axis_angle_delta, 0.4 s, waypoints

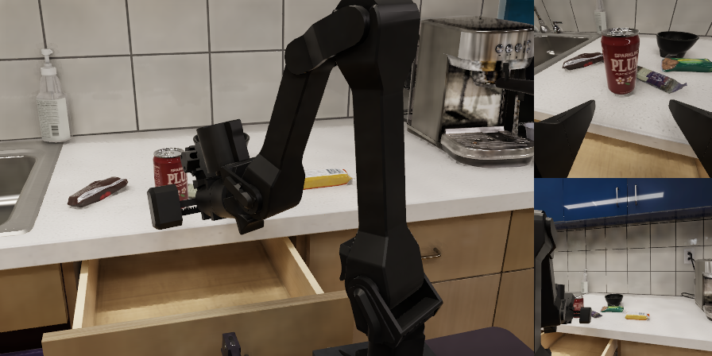R 377 167 235, 91 21 -36, 23 -97 0, 86. Camera -437 253 572, 91 -23 -35, -24 -97 0

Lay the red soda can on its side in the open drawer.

position: 2.9 1.3 2.1; rotation: 0.27 -0.95 0.14 12.3
